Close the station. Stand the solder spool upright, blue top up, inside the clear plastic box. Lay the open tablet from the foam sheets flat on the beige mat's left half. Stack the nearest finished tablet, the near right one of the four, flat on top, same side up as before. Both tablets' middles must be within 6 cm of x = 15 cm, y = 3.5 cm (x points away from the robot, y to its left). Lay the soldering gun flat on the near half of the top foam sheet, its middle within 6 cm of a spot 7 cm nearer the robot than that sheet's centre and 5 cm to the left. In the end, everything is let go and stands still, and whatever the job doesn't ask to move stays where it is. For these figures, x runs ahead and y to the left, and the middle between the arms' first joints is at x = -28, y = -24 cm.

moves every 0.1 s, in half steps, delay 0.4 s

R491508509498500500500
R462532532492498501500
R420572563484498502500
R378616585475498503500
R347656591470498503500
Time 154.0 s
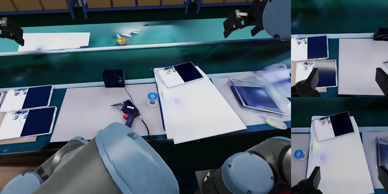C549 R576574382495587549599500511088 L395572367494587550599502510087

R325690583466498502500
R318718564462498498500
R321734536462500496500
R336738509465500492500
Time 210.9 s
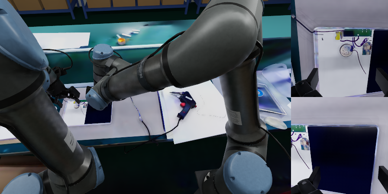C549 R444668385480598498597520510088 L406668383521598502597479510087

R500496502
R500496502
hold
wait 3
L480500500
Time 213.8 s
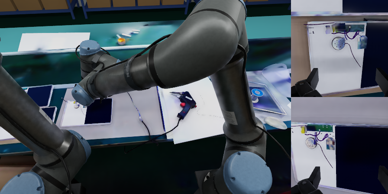C549 R427666384479597493597522511088 L338667361521598503596479516087

R360512436482492498500
R386512439484494498500
R416512446488494499500
R450512464492496499500
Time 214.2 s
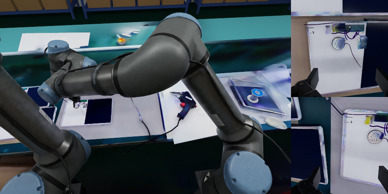C549 R396665376478596480596525514088 L338667361521598503596479516087

R480510482
R495508493
R500506498
R500506498
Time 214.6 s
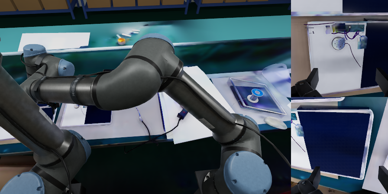C549 R376666366479593471595526515088 L338667361521598503596479516087

R500506498
R500508498
R500506498
R500504498
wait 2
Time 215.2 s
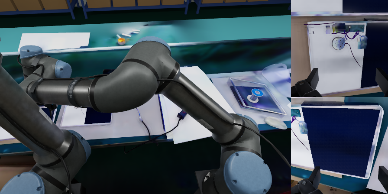C549 R375666365480593470595526516088 L338667361521598503596479516087

R500510502 L492508501
R500518504 L483518504
R499520506 L481522506
R501520506 L481522504
R501520506 L479522504
R501520506 L479522504
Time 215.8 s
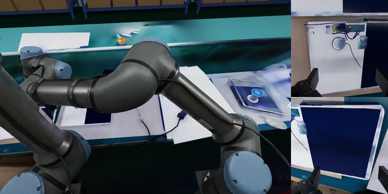C549 R375667364480593470595526516088 L337668361521598503596479516087

R501520506 L483524504
R502520504 L488526503
R500520504500502500500 L488528503
R500522502 L492526501
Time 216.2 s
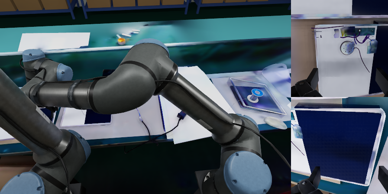C549 R374671365480593470595526516088 L334672362521598503596479516087

R500524502 L496524500
R502518502 L500516498
R502514502 L500514498
R502512502 L500512498
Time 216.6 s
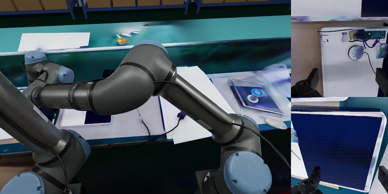C549 R374674366480593470595526515088 L332676363521598503596479516087

R502512502 L500514500
R502508502 L502510498
R496504502 L506506501
R492504501 L512504499
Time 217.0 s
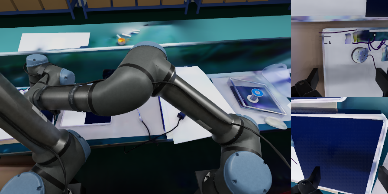C549 R374677366480593470595526515088 L331679363521598503596479516087

R490502501 L512502501
R492500499 L508500501
R494498499 L506498501
R494498499 L506498501
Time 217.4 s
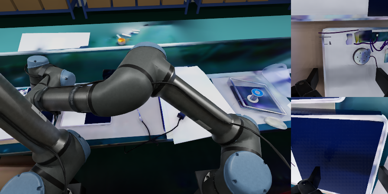C549 R374679366480593470595526515088 L332680363521598503596479516087

R496496500 L506498501
R496494500 L506496501
R498486498 L508490499
R498480498 L508484499
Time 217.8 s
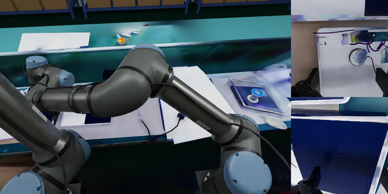C549 R373679366480593470596525515088 L333680363521598503596479516087

R500468498 L510476499
R500462498 L512472499
R500468498 L510480499
R498480498 L508492499
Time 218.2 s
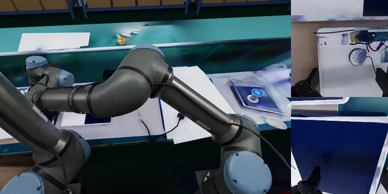C549 R373679366480593470596525515088 L333679363521598503596479516087

R496488500 L506500501
R496490500 L506500501
R496490500 L506502501
R496490500 L504502500
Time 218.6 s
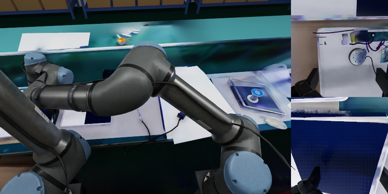C549 R374675365481593470596525515088 L334675362520598503597479516087

R494490499 L504502500
R494488499 L504500500
R494488499 L504502500
R496490500 L506502501
R496490500 L506502501
R496490500 L506502501
R496490500 L504502498
R502486500 L514498502500502498500
R510482503 L522494503
R522480505 L534492506
R525480507 L537492508
R527480507 L539492509
R521480506 L533492508
R521482506500502502500 L533494508500502498500
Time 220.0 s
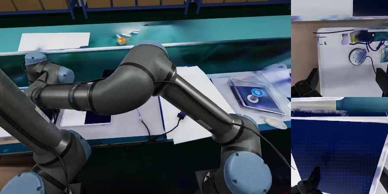C549 R376675366481593470596525515088 L336675363521598503597479515087

R523484507 L535496508
R527484507 L539496509
R523484507 L536498506
R523484507 L535498508
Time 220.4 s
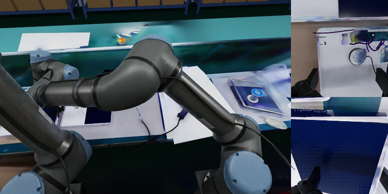C549 R381673367481593470596524515088 L341673364521598503597479515087

R523486507 L535498508500502500500
R527486507 L539498511
R522486505500502504500 L533498508
R522486505 L534500506
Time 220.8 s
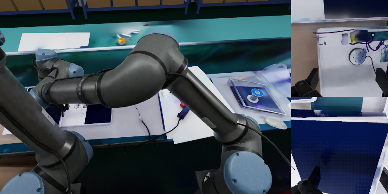C549 R386672368481593470596524514088 L346672365521598503597479515087

R523486507 L535500508
R527488509 L539500509
R523488507 L535500508500502498500
R524488505 L535500508
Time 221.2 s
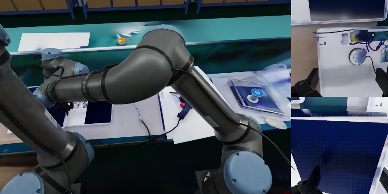C549 R391672369480593469596525513088 L352672367520598502597480514087

R523488507 L535500508
R527490507502502502500 L539500509
R521490506 L533500508
R523490507 L535502508500502498500
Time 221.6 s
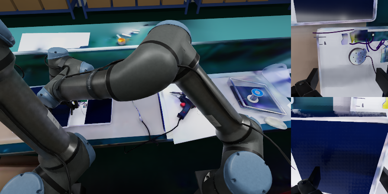C549 R397672370480593469596525513088 L357672368520598502597480513087

R523488509 L535502508
R527490509 L539502509
R523488507 L535500508
R523490507 L535500508
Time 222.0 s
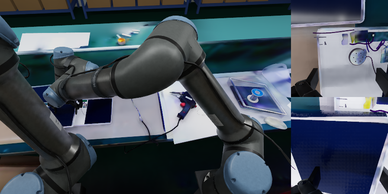C549 R402672371480593470596525512088 L362672370521598502597479513087

R523490507500502502500 L535500508502502498500
R527490507 L539502509
R523490507 L535502508
R523490507 L535502508
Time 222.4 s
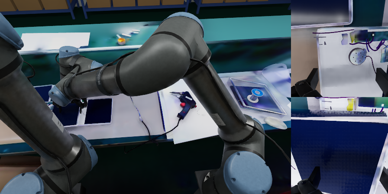C549 R407672372480593470596525512088 L367672371521598502597479512087

R523490507 L535500508500502500500
R527490507 L539500509
R523490507 L533500508
R521490506502502504500 L534502506
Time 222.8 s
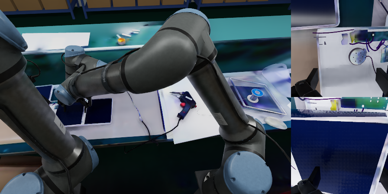C549 R413672374480593470596524511088 L373672372521598502597479511087

R523490507 L536502506
R527490507 L539500509
R523490509 L535500508500502498500
R523490509 L533500508
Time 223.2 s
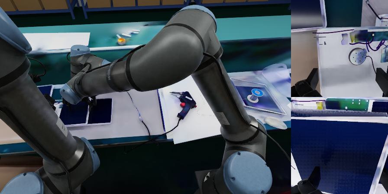C549 R418672375480593470596524511088 L378672374520598502597480511087

R523490509 L536502506
R527490507500502502500 L540502507
R523490507 L536500506
R523490507 L535500508500502498500
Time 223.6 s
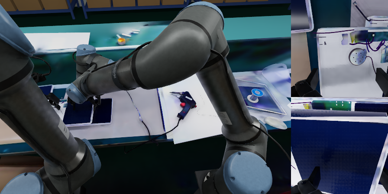C549 R423672376479593470596525510088 L383672375520598502597480510087

R523492507 L535500508
R527492507 L539502509
R521492506 L534502506
R521490506 L533500508
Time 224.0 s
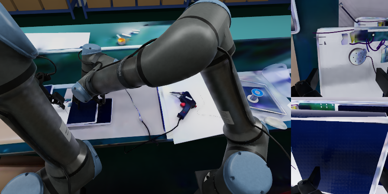C549 R428672377479593470597525509088 L388672377520598502597479510087

R523490507502502502500 L535500508500502498500
R527490509 L539500509
R523490509 L536500506
R521494508 L534504506
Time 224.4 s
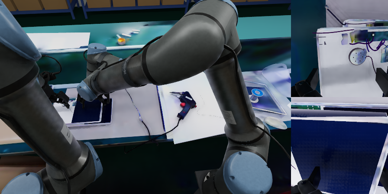C549 R434672378479593470597525509088 L394672378521598501597479509087

R523496507 L536506506
R525498509 L537508508500502498500
R521496506 L534508506
R511502505 L524512505
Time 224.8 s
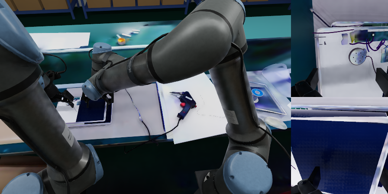C549 R439672379479593471597525508088 L399672379521598501597479509087

R506508503500502502500 L518518502
R500510504 L512520499
R498510502 L510516497
R496504502 L506510499
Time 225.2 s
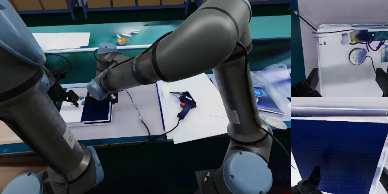C549 R444673380479593471597525508088 L404673381521598501598479508087

R496502502 L506510499
R498500500 L504506498
R500498500 L502504498
R504496500 L498502498
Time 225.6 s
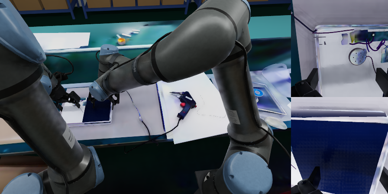C549 R445675381478593471597525507088 L405675381521598501598479508087

R506496501 L494502497
R508490503 L492496497
R508486503 L492490499
R506474503 L496480500
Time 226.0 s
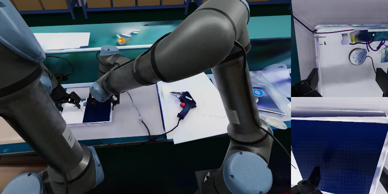C549 R445675381478593471597525507088 L405676381521598501597479508087

R504470500 L496472502
R498464502 L502468500
R492462503 L506466503
R490462503 L510468501
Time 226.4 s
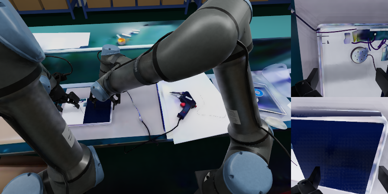C549 R446674381478593471597525507088 L404676381522598501597478508087

R488462501 L510466501
R488462501 L510468501
R486462500 L510466501
R492474501 L508478503
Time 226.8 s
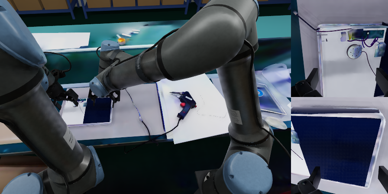C549 R446669381478593471597525507088 L404670381522598501597478508087

R494472501 L504476500
R498470500 L502476502
R498460502 L500466500
R498460500 L500466502
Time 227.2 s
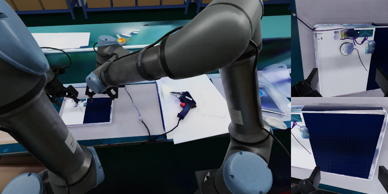C549 R444664381478593471597525507088 L406665381522598501597478508087

R498460502 L500464500
R500472502 L500478502
R500486502 L500490500
R500494502
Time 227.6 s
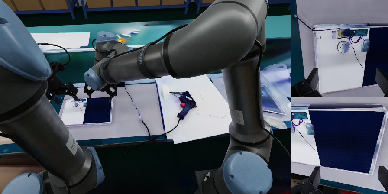C549 R444659380478593471597525507088 L406660381522598501597478508087

R500494502
R500494502
R500494502
R500496502
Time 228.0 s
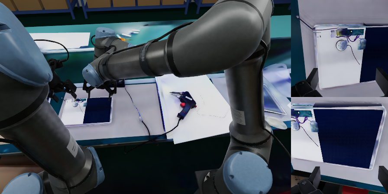C549 R444656380478593471597525507088 L406657381522598501597478508087

hold
hold
hold
hold
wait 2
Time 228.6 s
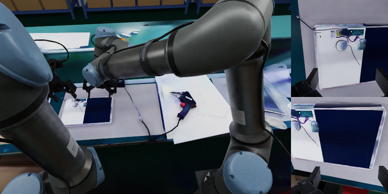C549 R444655381478593471597525507088 L406657381522598501597478508087

hold
hold
hold
hold
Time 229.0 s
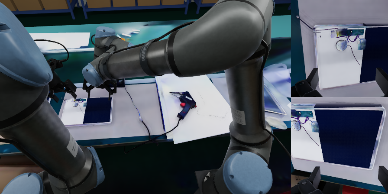C549 R444655381478593471596525507088 L406657381522598501597478508087

hold
hold
hold
hold
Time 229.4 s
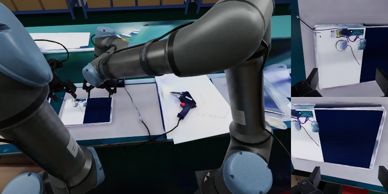C549 R444655381478593471596525507088 L406657381522598501597478508087

done
